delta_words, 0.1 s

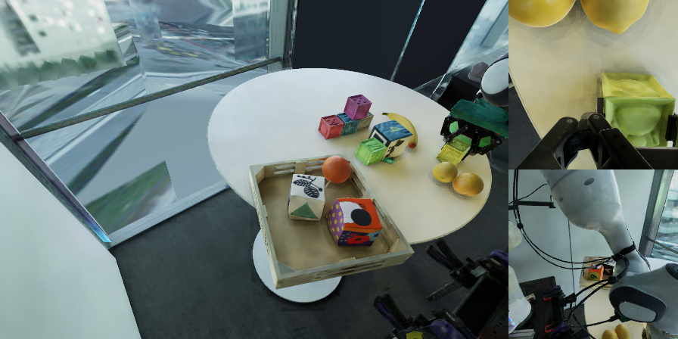R 596 487 540, 0 100 1, -63 -1 78, 50. Camera 518, 0 72 69, 100 0 0

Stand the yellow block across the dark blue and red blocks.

R up 28 near 1 tipaway 0 close 40
